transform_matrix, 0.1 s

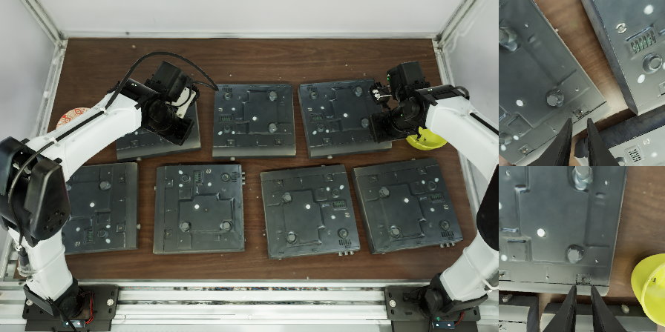R 399 -317 64, 23 5 -97, 21 -98 0, 17. L 397 181 63, 21 -11 -97, -48 -88 0, 18. Camera -1 6 861, 36 0 -93, 0 -100 0
right matrix: 0.951 0.208 0.230 0.399 0.204 -0.978 0.045 -0.317 0.235 0.004 -0.972 0.064; gripper: 0.017
left matrix: 0.853 -0.477 0.211 0.397 -0.464 -0.879 -0.111 0.181 0.238 -0.003 -0.971 0.063; gripper: 0.018

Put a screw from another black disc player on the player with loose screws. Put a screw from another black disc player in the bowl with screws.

right matrix: 0.950 0.209 0.231 0.398 0.204 -0.978 0.048 -0.316 0.236 0.001 -0.972 0.055; gripper: 0.018
left matrix: 0.853 -0.478 0.211 0.395 -0.466 -0.878 -0.108 0.182 0.237 -0.006 -0.972 0.052
